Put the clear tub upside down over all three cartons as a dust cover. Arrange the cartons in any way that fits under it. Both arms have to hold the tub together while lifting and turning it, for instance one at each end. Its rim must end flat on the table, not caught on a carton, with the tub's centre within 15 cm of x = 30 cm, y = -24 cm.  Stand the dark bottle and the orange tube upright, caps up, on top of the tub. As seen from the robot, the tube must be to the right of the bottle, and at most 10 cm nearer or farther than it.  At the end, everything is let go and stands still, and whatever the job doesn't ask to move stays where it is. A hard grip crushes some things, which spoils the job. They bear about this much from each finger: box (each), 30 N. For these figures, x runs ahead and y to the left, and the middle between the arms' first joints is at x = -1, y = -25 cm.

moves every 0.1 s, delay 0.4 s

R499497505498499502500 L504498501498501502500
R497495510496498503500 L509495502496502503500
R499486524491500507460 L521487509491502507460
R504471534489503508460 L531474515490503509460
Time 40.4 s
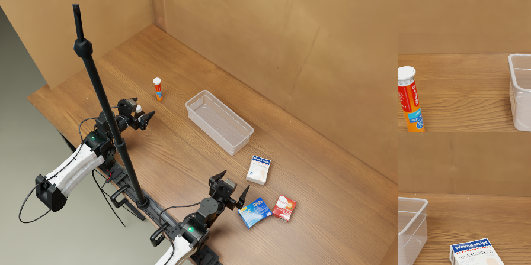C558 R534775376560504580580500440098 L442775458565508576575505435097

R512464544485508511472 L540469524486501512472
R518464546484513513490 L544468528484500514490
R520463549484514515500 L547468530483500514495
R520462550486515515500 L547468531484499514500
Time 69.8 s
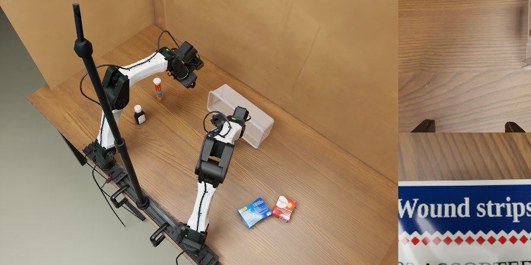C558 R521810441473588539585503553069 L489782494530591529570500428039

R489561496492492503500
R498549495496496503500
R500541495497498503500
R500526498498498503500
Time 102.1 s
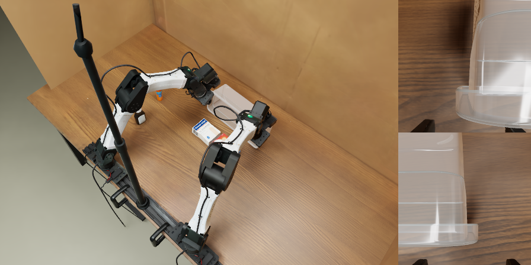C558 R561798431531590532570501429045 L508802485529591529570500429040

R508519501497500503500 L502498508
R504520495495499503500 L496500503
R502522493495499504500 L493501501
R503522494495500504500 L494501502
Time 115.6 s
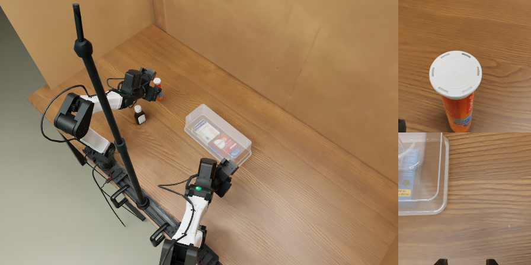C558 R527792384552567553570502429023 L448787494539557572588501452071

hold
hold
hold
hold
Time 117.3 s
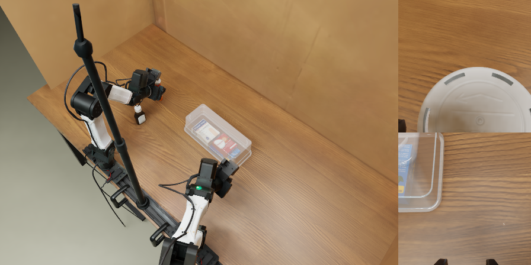C558 R528793384553568552571499429023 L451800505537559572588501453071

L499502498
L499502498
L499503497
L499503497
L499502498
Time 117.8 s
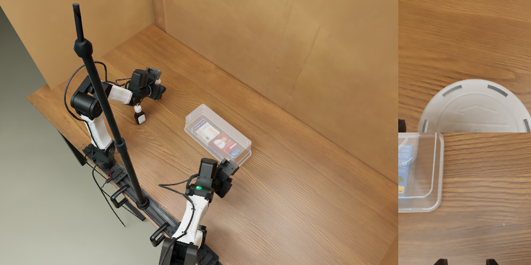C558 R528793384553567552571499429023 L451799505538558572588501453071

hold
hold
hold
L500500499499500500492
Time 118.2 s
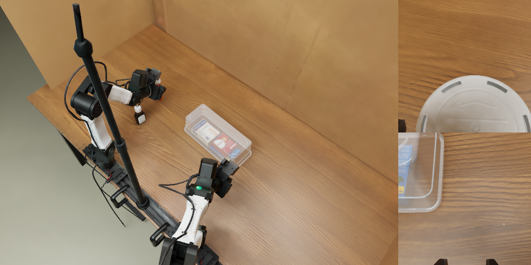C558 R528793384553567552571499429023 L451799505538558572588501453071

L500500500500500500492
L500500500500500500483
L500500500500500500483
L500499500500500500483
L500499500500500500483
L500499500500500500483
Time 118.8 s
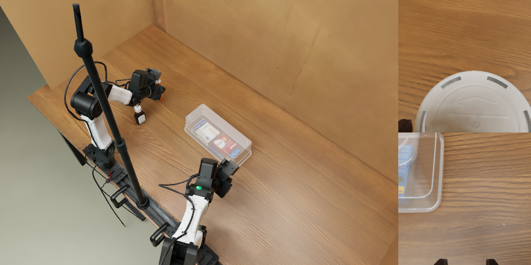C558 R528793384553567552571499429023 L451800505538558572588501453061

L500499500500500500483
L503485503502500499483
L505470507505500497483
L509449505506501497492
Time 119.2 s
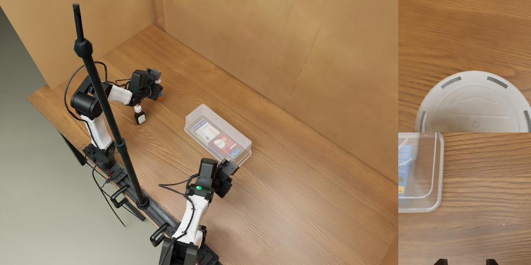C558 R528793384553567552571499429023 L451800505538558572588501453033

L514428505508502496492
L528409495510506494492
L542402481510511494490
L555418464507516495490
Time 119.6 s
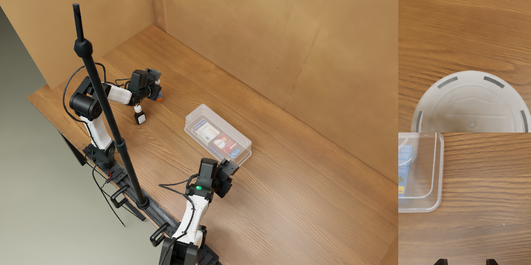C558 R528793384553567552571499429023 L450799503537561570588501452027

L562432455505517496490
L565462451502518498490
L566484452500517499490
L563492453500516499490
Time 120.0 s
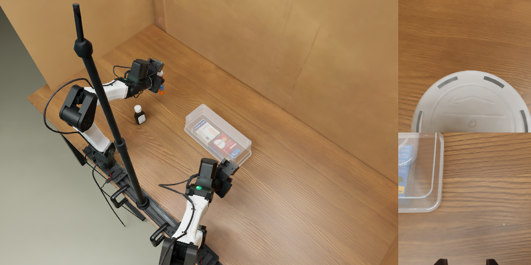C558 R528793384553567552571499429023 L458778498544559567583501444027

L564494453500516499490
L564492452501516498490
L565488452502515497490
L566487452502515496490
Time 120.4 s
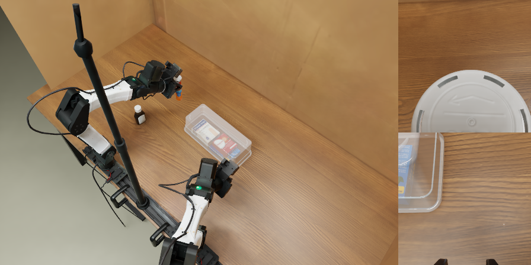C558 R528793384553567552571499429023 L480769479560560553566501425027

L567486452502515496490
L565488453501515496490
L563489454501515496490
L548499464500512498490
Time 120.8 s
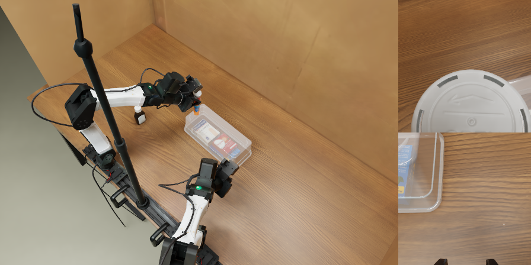C558 R528793384553567552571499429023 L500771460570562537546501411027

L535507472500509499490
L518512485500505499490
L510513493501503499490
L505510497501502498490
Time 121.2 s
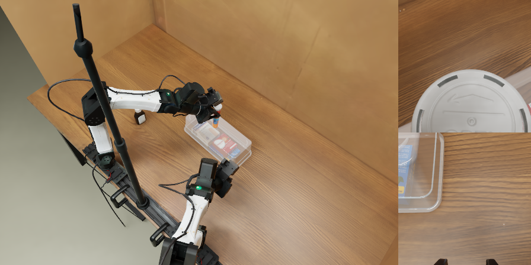C558 R528793384553567552571499429023 L519772445575562524529501404027

L503511496
L505504497500501499490
L506500497500501499490
L506499497
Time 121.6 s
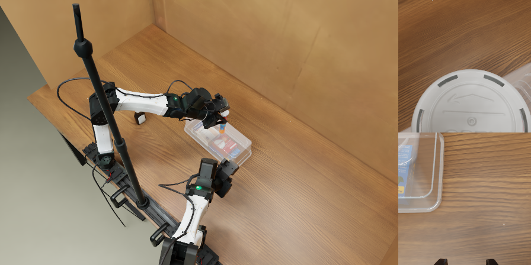C558 R528793384553567552571499429023 L524775441577560520525501403027

L505500497
L506500497
L506500497
L505500498
L505500497
L505500497
L504500498
L503499498
L503499498
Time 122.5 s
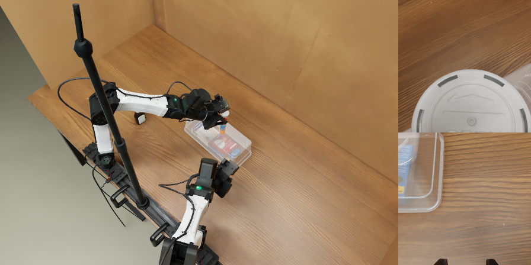C558 R528793384553567552571499429023 L525775441578559520524501403027

L502500498
hold
hold
hold
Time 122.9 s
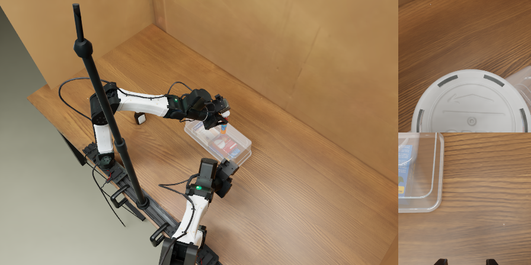C558 R528793384553567552571499429023 L526775441578559520524501403027

L500499500500500500537
L500499500500500500537
L500499500500500499522
L500498501
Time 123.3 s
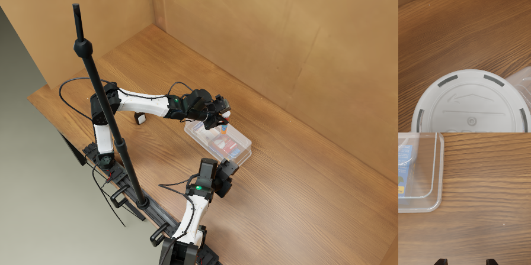C558 R528793384553567552571499429023 L526775440578559520524501403027

L499498501
L499499501
hold
hold
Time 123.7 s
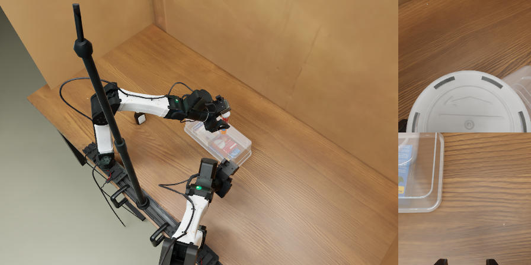C558 R528793384553567552571499429023 L526775440578559519523501403063

L493494500
L487489498
L473477496500499499500
L460466495
L446467499501495499508
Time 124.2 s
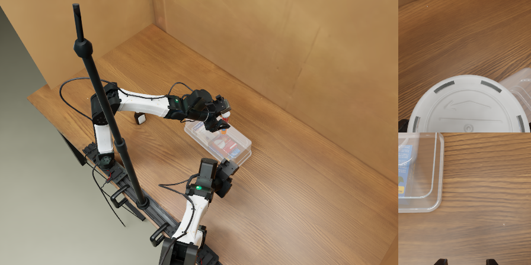C558 R528793384553567552571499429023 L526775440579558519523501403063

L438476504500491500508
L428498514499484503500
L423514525498478504500
L419522532498473505500
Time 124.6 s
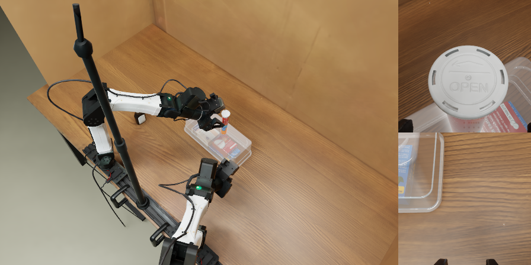C558 R528793384553567552571499429023 L518769438579559519523501403065

L418524534498471504500
L419522534498470503500
L418522534498470503500
L417523532498470504500
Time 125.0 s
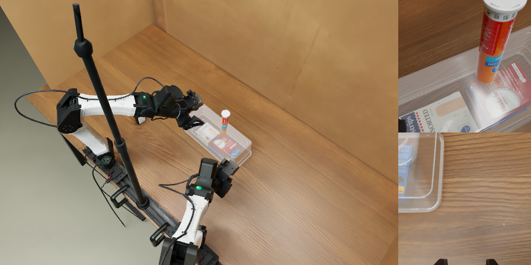C558 R528793384553567552571499429023 L496766439575561527534500406071

L417524531498470504500
L418525529497471504500
L418526527497472504500
L426525521496476504500
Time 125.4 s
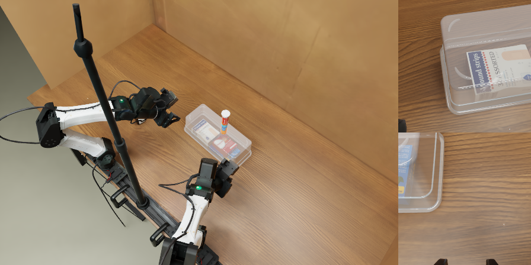C558 R528793384553567552571499429023 L470773448562565544558500419071

L436524515496482504500
L461518507496492503500
L481512501496499503500
L495509497497503502500
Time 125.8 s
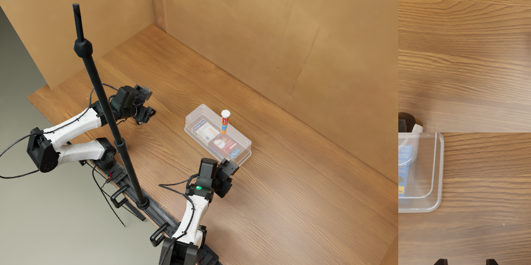C558 R528793384553567552571499429023 L442779459541568561583500444071

L497507496498503501500
L497506497
L497506497
L496507497
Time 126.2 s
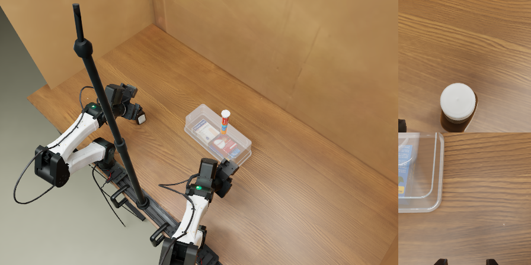C558 R528793384553567552571499429023 L429782463532570564589500455071

L496507498
L496507498
L498505498
L499503499
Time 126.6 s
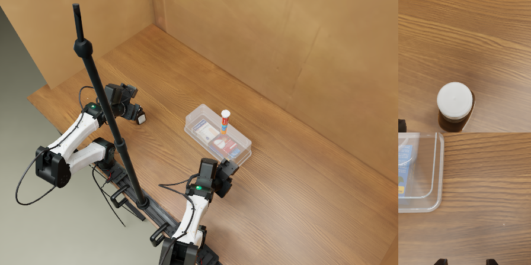C558 R528793384553567552571499429023 L430782462534570563588500453071

hold
hold
hold
hold
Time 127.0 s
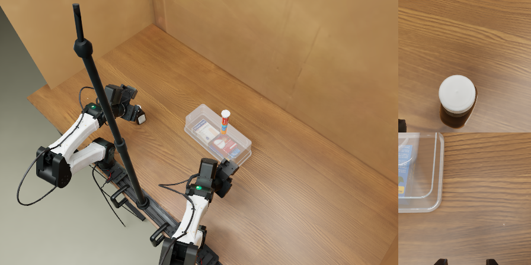C558 R528793384553567552571499429023 L429784462533571562588500453071

L496510501497499502500
L493521503495498503500
L496531509495499502500
L502536515496501501500
L508535516498502501500
L512533514499503501500
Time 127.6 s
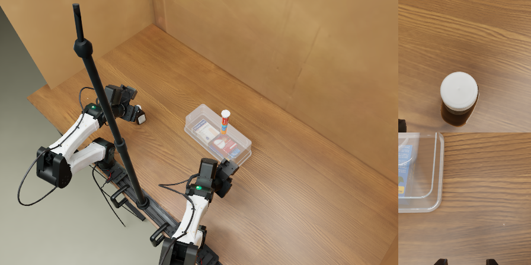C558 R528793384553567552571499429023 L428786462531572562589500454071

L510515512501502499500
L508498511504502498500
L506491508504502498500
L505494505503501499500
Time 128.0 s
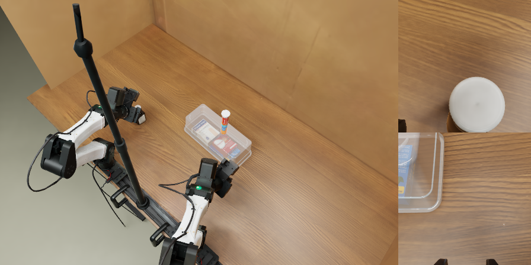C558 R528793384553567552571499429023 L428797468530574560589500455071

L504496503
L503496503
L503497502
L503497502
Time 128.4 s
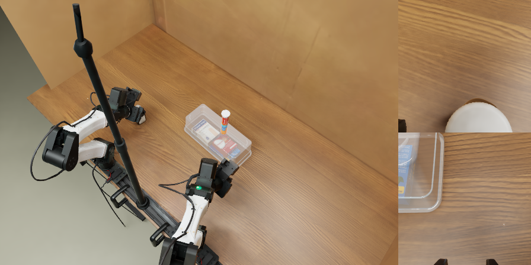C558 R528793384553567552571499429023 L430799471531572562589500455071

L503497502
L502498502
L501498502
L501498501
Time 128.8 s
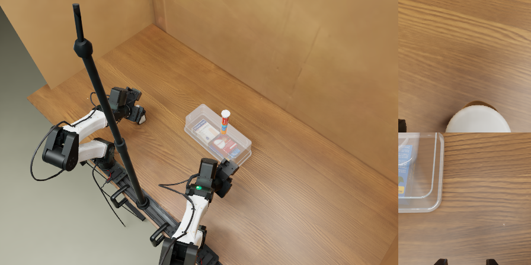C558 R528793384553567552571499429023 L430798471531572562589500454071

L500497501
L500497501
L500497502
L500497502
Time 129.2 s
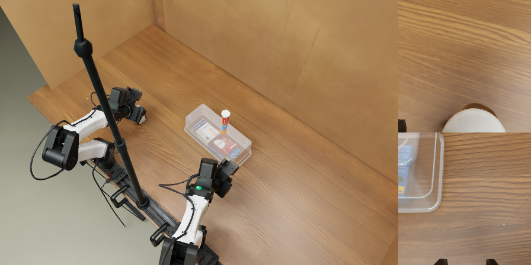C558 R528793384553567552571499429023 L431799471532572562589500454071

L500497501
L500497501
L500498501
L500498501500500500492
L500498501500500500492
L500499501500500500483
L499501500499500500483
L499501499499500500483
L500501499499500500483
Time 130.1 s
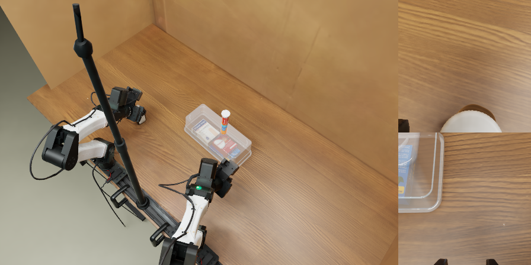C558 R528793384553567552571499429023 L431798471532571562589501453066

L500501500500500500483
L500501500500500500483
L502488503503500499483
L504475506505501498483
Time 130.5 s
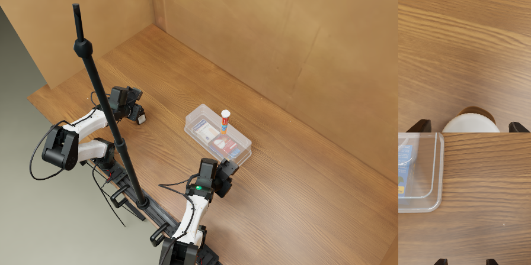C558 R528793384553567552571499429023 L431798471532571562589501453040

L508459506504502498492
L512447505503503499492
L530437499502508499492
L546431494502511499490
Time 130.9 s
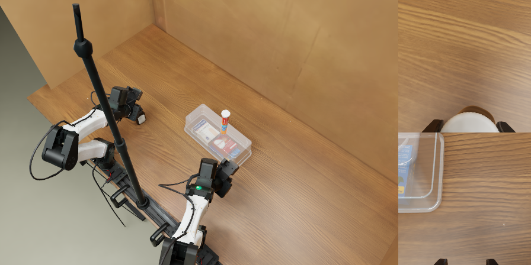C558 R528793384553567552571499429023 L431797471532572562589501453030

L564441489502515499490
L572454487501515499490
L574477485499515500490
L574491485499514501490
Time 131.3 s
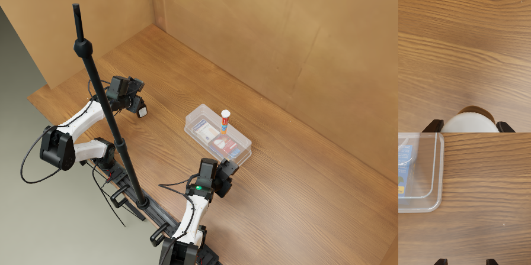C558 R528793384553567552571499429023 L437781471536572559585501447030

L575499486500515500490
L577499487501516499490
L577498486501516499490
L579497485501518499490
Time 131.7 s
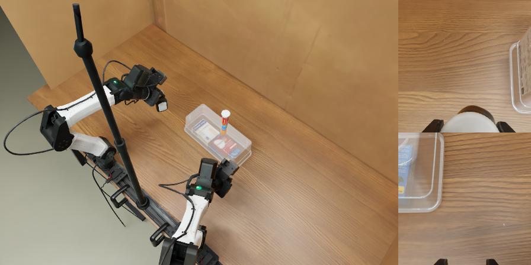C558 R528793384553567552571499429023 L463767465549572549571500429030

L573499485501518498490
L567500485501518498490
L542514485500514501490
L522525487499511503490
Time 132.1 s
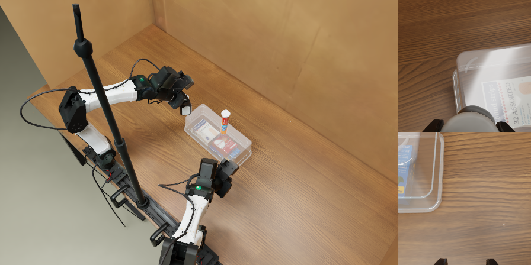C558 R528793384553567552571499429023 L489768461556573539556500417030

L507523491500507502490
L501519493500505500490
L500513494500504500490
L501506494501504499490
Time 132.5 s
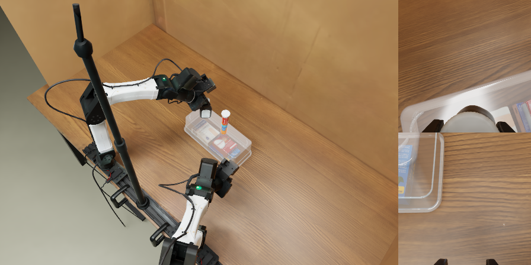C558 R528793384553567552571499429023 L507770458561573531545500410030

L501503495501503499490
L500505494500503500490
L498506494500503501490
L498506494500503501490
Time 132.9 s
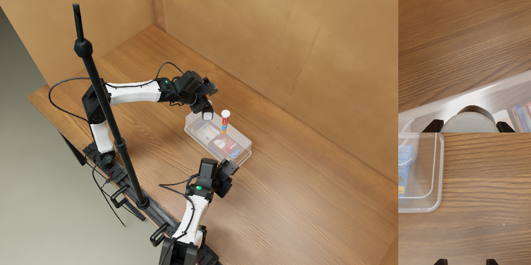C558 R528793384553567552571499429023 L509773458563572530543500410030

L498506494500503501490
L499506494500503501490
L499504494
L499503495
L499503495
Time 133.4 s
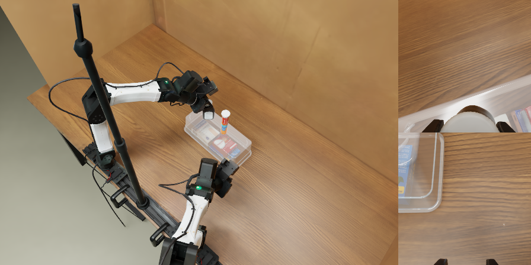C558 R528793384553567552571499429023 L510773458563571530542501409030

L499503496
L499503496
L499503497
L499503498
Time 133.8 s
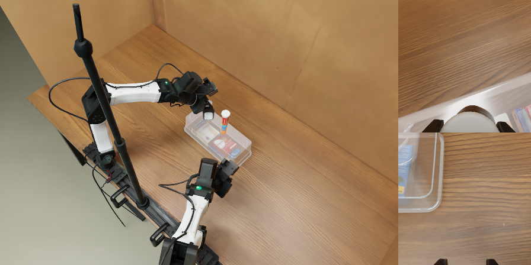C558 R528793384553567552571499429023 L510773458564571530541501409030

L499503499
L499503499
L499502499
L500502499
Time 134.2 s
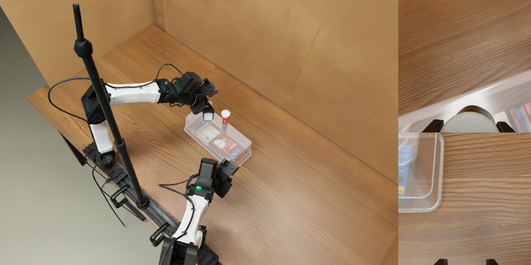C558 R528793384553567552571499429023 L510773457564571529540501408030

L500502499
L500502499
L500502500
L500502500
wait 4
L500502500499500501535
L500501500499500501535
L502498502501500499519
L503496505
L502496505
L501498504
L501498504
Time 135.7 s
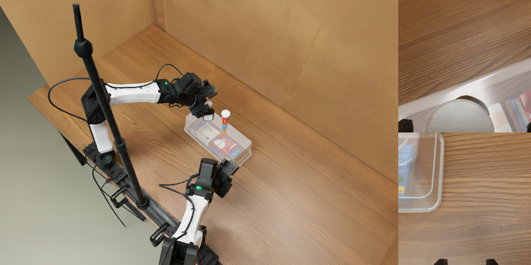C558 R528793384553567552571499429023 L509774456563573526539500408063

L500499504
L498486502502499498500
L496473501503499495500
L484455496503499495500
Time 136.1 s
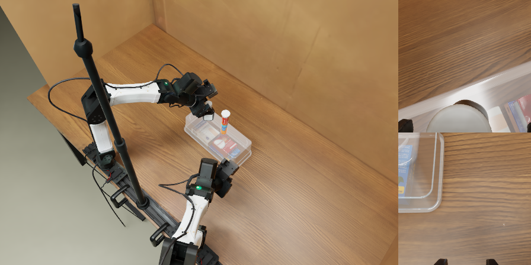C558 R528793384553567552571499429023 L509774456564572527539500408063

L473437490503499494500
L468424488504499492500
L468420488504499491500
L476449492502499495500
L486476495501499499500
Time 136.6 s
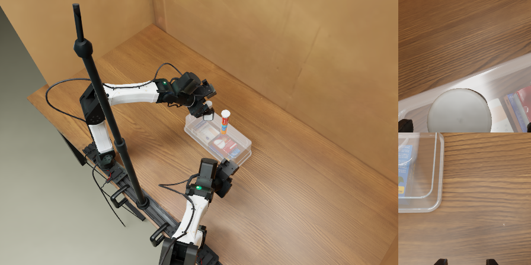C558 R528793384553567552571499429023 L506772454562574526539500408063

L493491498
L496491500
L499489501
L499489501
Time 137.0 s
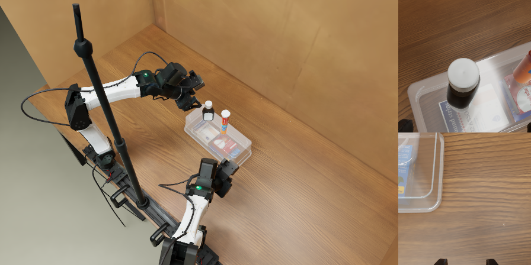C558 R528793384553567552571499429023 L496755451564572527539500408063

L499489501
L499489501
L499489501
L500490500
L499492500
L499494499
